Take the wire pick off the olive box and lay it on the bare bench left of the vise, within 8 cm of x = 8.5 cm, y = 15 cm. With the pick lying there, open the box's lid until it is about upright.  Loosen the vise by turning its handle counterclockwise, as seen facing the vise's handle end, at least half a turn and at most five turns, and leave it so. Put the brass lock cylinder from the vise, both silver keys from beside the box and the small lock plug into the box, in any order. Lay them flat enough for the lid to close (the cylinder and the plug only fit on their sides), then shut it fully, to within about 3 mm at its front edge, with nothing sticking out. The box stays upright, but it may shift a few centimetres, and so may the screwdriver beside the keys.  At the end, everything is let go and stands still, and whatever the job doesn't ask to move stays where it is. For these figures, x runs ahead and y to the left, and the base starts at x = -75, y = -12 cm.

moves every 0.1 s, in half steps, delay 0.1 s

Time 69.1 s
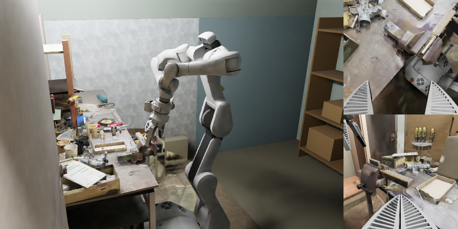C520 R465696704456531415411499546000e487612833 L478675627477596514550499586119e568555604 E500533

R554532471500508500500
R568544466501510498500
R553532477501506498500e530558488
R553532473501506498500e542560490
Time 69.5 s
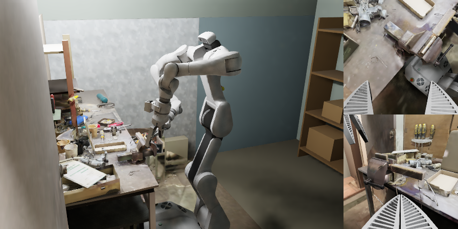C520 R473700697451529418414499551000e488624827 L478675627477596514550499586119e568555604 E500533

R554546475501510496500
R567550463501510496500
R547528473
R525528467501502496500
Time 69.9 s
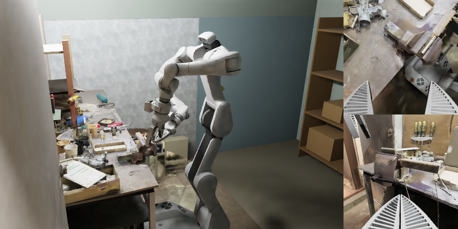C520 R481707692446531422418500557000e496636822 L478675627477596514550499586119e568555604 E500533

R491520450500504500500e530540477
R486514446e534540477
R506526468
R497518473
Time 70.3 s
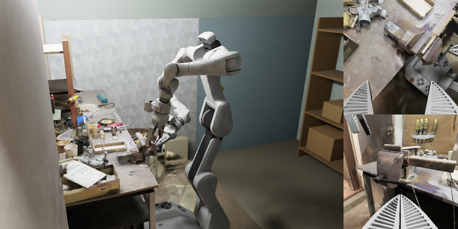C520 R478710682444530423419499559000e501642819 L478675627477596514550499586119e568555604 E500533

R486506474e521518491
R485502477e529516498
R499514491
R500510494
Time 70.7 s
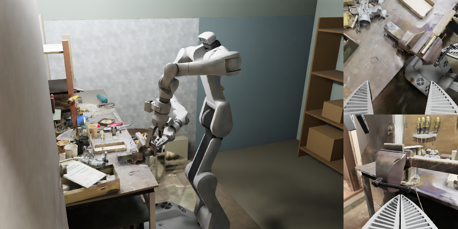C520 R476710677444530423419500559000e504645817 L478675627477596514550499586119e568555604 E500533

R495504492
R493504491e527512502
R491502490e533514504
R507514498
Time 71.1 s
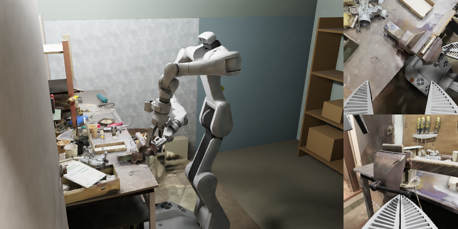C520 R473710675444530423419500559000e506646816 L478675627477596514550499586119e568555604 E500533

R506508496
R500500496
Re511504500
Re511504500
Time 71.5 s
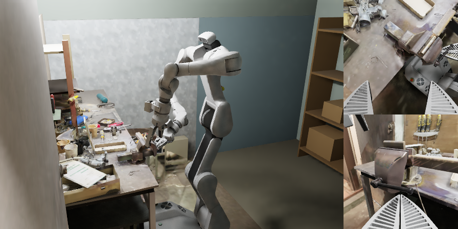C520 R473711674444530423419500559000e508647817 L478675627477596514550499586119e568555604 E500533

R504504501
hold
hold
hold
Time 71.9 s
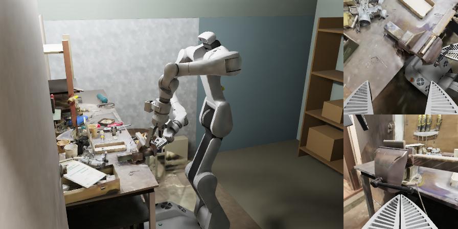C520 R474711675444531423419500559000e509647817 L478675627477596514550499586119e568555604 E500533

hold
hold
R497490503
R496478505
R496472505
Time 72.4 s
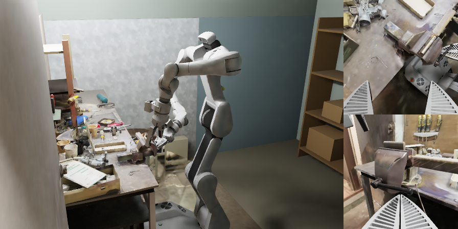C520 R474710675444531423419500558000e509647818 L478675627477596514550499586119e568555604 E500533

R494472504e511496515
R495472502e518498515
R507476505
R510470497
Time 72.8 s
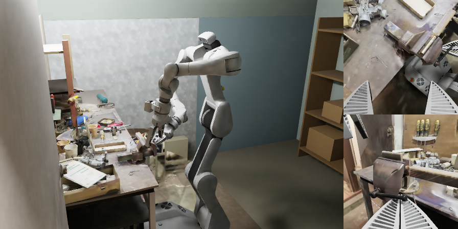C520 R473704675444530423419499559000e510646820 L478675627477596514550499586119e568555604 E500533

R504458491
R503450480
R504446472e512512490
R512448457e520524475
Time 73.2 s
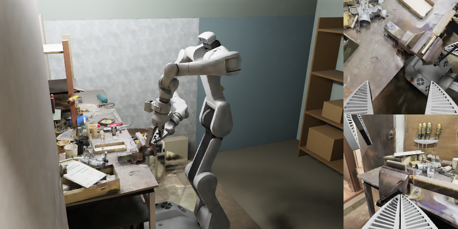C520 R474696673444530423419499559000e509645821 L478675627477596514550499586119e568555604 E500533

R532462450
R533472442
R526480435
R525494433e544542440
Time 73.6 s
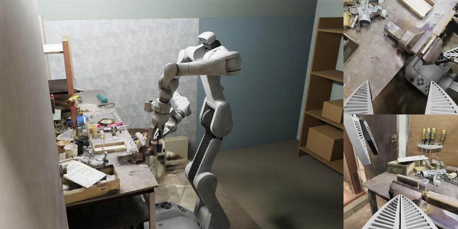C520 R478689664444531423419499559000e513650814 L478675627477596514550499586119e568555604 E500533

R523506432e557540438
R536534443
R534540444
R522544453
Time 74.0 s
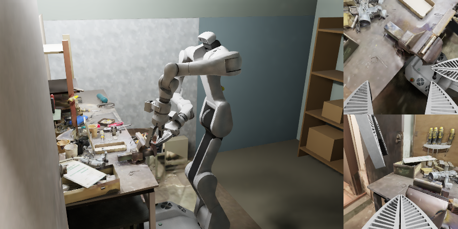C520 R482693650444531423419498559000e521657802 L478675627477596514550499586119e568555604 E500533

R522548459e552516460
R516548474e554512471
R518554485
R511548493
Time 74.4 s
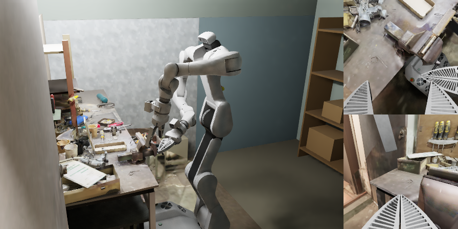C520 R485701645444530423419499558000e527660796 L478675627477596514550499586119e568555604 E500533

R503538497
R503532503
R506528507e522502498
R519502522e525498520
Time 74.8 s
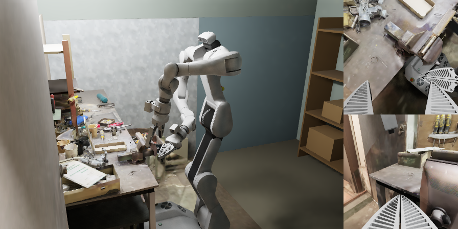C520 R485709645444530423419499558000e530660796 L478675627477596514550499586119e568555604 E500533

R530478539
R526446540
R518428532
R507418522
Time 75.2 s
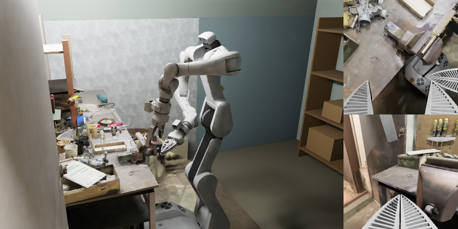C520 R489699652444530423419499559000e533659802 L478675627477596514550499586119e568555604 E500533

R502422518e511494523
R498454510e515498510
R509490505
R504504501
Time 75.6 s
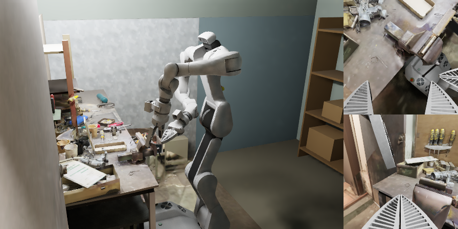C520 R489689654444530423419500559000e533657807 L478675627477596514550499586119e568555604 E500533

hold
hold
R485492522503492497500
R470484546508482496500
R470486540506486500500
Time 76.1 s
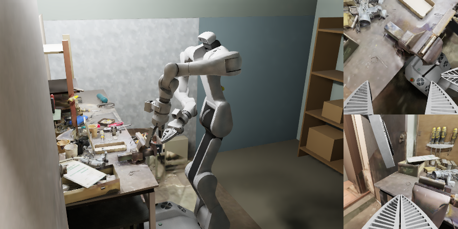C520 R488688657448532421417500555000e531656810 L478675627477596514550499586119e568555604 E500533

R469488542506484500500
R464486551508480496500
R452480561509478499500
R470488540506486500500
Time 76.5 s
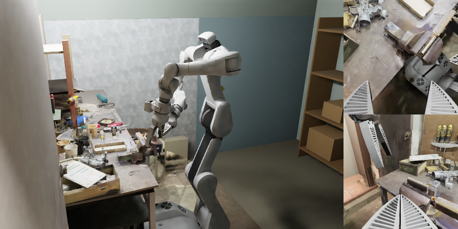C520 R481685667461538416409500542000e518646824 L478675627477596514550499586119e568555604 E500533

R467486541506486500500
R463480548506480496500
R448476558507478498500
R464484538506486502500
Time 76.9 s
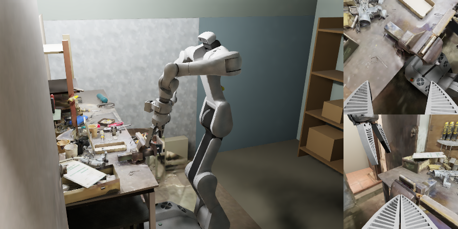C520 R475682676473543413404500529000e508633833 L478675627477596514550499586119e568555604 E500533

R460488538508490501530
R456486543510486497530
R438484551513484499519
R453490534509490499500
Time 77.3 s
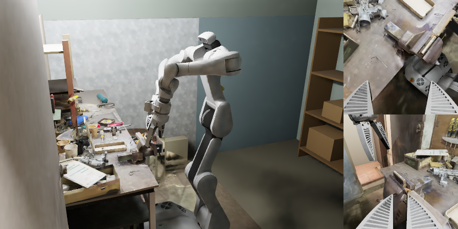C520 R468680685483549414402500519028e501621839 L478675627477596514550499586119e568555604 E500533

R448496532513494500500
R444502536516492497500
R429498542519490501500
R450498526513494500500
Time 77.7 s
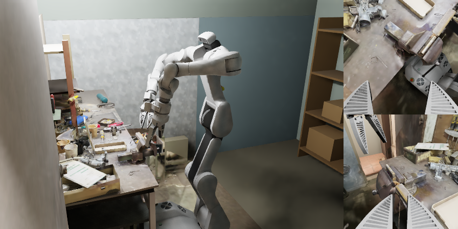C520 R460681691489556418401500513028e496615839 L478675627477596514550499586119e568555604 E500533

R447498523513498500500
R441506527518496498500
R427502530522496498500
R448496514513498500500
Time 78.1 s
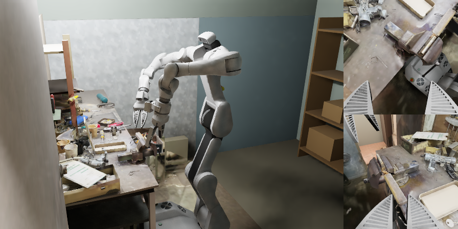C520 R450683697493566426400500510028e491615836 L478675627477596514550499586119e568555604 E500533

R446494514512496502500e470520465
R440504524520494499500e460520453
R434512529524496498500
R455498511513498500500
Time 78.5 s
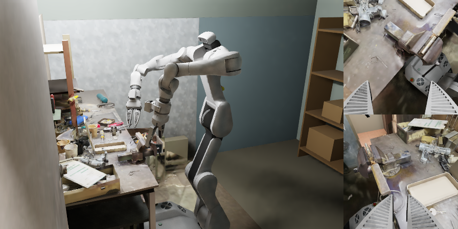C520 R439684703495576435400499506028e484617829 L478675627477596514550499586119e568555604 E500533

R450494509513496500500
R440506522522492500500
R428498520523494502500
R425492517523494502500
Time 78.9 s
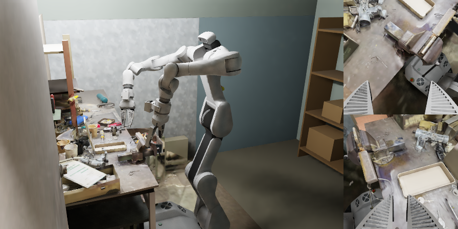C520 R429687708498584446400499502028e476617820 L478675627477596514550499586119e568555604 E500533

R426496519523492502500
R426490515522494504500
R427494513522494504500
R428500516525492503500
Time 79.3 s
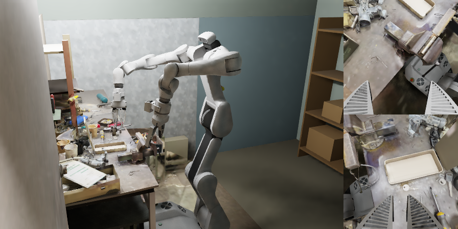C520 R415690715500593464400499497028e465611807 L478675627477596514550499586119e568555604 E500533

R434496510521492501500
R448508502520494503500e466462436
R461524500522496504500e473468436
R465520496518496504500
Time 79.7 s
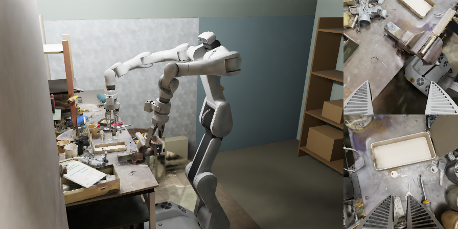C520 R407695720501598479400500494028e460606796 L478675627477596514550499586119e568555604 E500533

R473512492511496504500
R487516495510498502500
R493518497510498502500
R493516495508498501500e492484471
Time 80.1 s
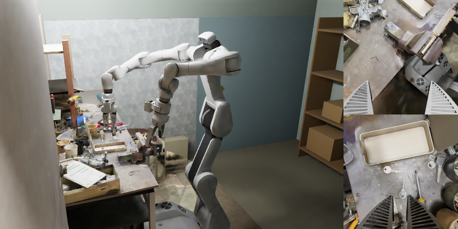C520 R403699720500599488400499492028e458605788 L478675627477596514550499586119e568555604 E500533

R493514497506500500500e491482478
R486500491
R493502491504498501500
R498508495
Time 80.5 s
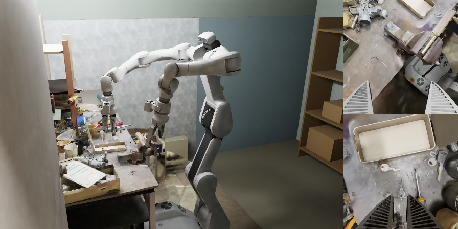C520 R402702721500600494400499493028e457603783 L478675627477596514550499586119e568555604 E500533

R496508494504498501500
R494510498
R498506499e495488490
R500504500e496486494
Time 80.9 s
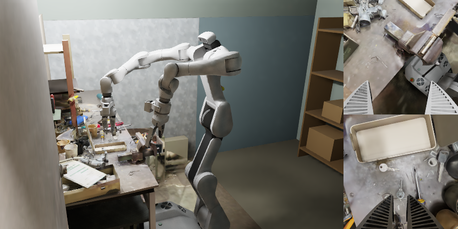C520 R402705721500600496400500492028e457603781 L478675627477596514550499586119e568555604 E500533

R492492493
R495494492
R500498494
R500498494
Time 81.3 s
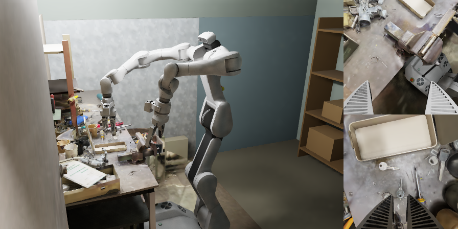C520 R401704721499600496400499492028e456602781 L478675627477596514550499586119e568555604 E500533

hold
hold
hold
hold
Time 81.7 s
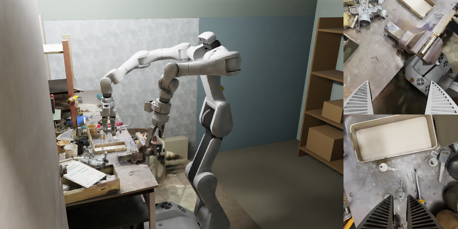C520 R401704720499600495400499492028e456602780 L478675627477596514550499586119e568555604 E500533

hold
L495500513501488498463
L490500526501476496463
L486504531498468495484
L485506535498464493505e438462517
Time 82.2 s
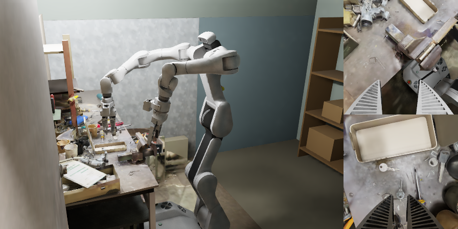C520 R401704720499600495400499492028e456602780 L477674632477596513540497592078e564553605 E500533

L480504537498462495500e436458523
L468494533494464498500
L471494536497464497500
L478500541498464495500
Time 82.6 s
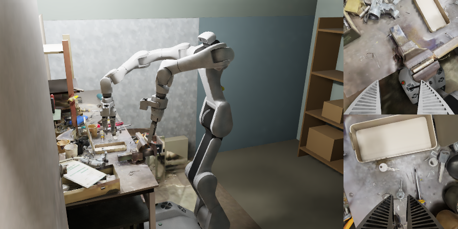C520 R401704720499600495400499492028e456602780 L473675642479598506510496599081e551546609 E500533

L481504540498462495500
L483504540498464495500
L490504526499480497500
L492502522499484497500
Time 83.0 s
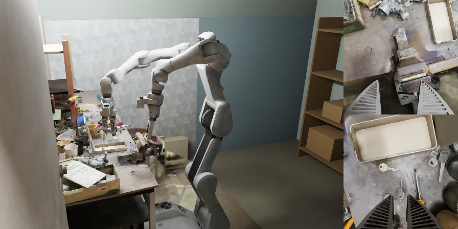C520 R401704720499600495400499492028e456602780 L470675648481598501488497599081e542542614 E500533

L492502527499480497500e463470535
L490502526499480497500e461464541
L489496519498486499500
L491498514500488500500
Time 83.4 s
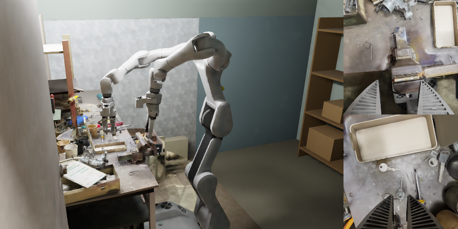C520 R401704720499600495400499492028e456602780 L469675653483599498475498597081e536538619 E500533

L494500511500490500500
L496500511499492497500e481484523
L497500514499492497500e479482526
L492498510500490500500
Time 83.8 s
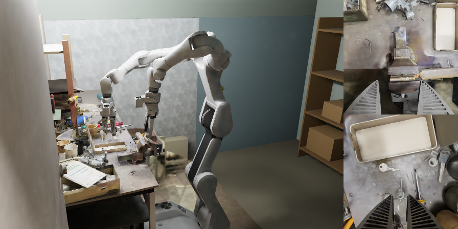C520 R401704720499600495400499492028e456602780 L468675656484599496468499595081e533536622 E500533

L492498510500490500500
L496500505
hold
hold
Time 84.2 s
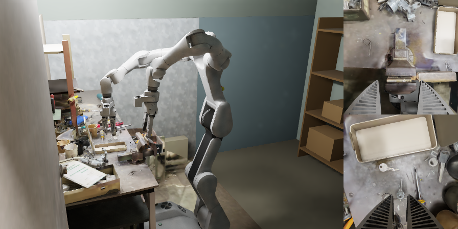C520 R401704720499600495400499492028e456602780 L467675657484599496464498593081e531535624 E500533

hold
L498516499501500496500
L496530499
L497532501502500494500
L498520499
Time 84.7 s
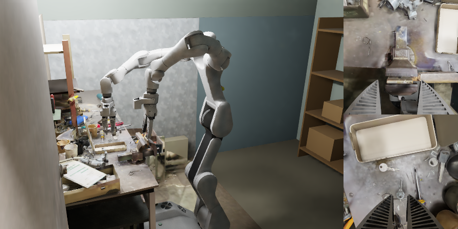C520 R401704720499600495400499492028e456602780 L467678657486599496463499593081e529537625 E500533

L497514501
L497516503
L496516500
L494514498
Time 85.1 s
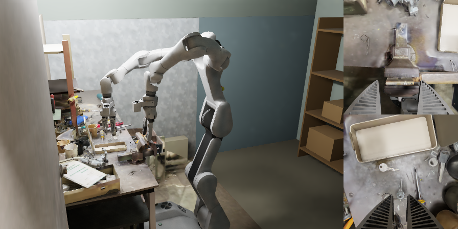C520 R401704720499600495400499492028e456602780 L467682657488599497463499593081e526539625 E500533

L494512498
L494512498
L495514496
L495512496
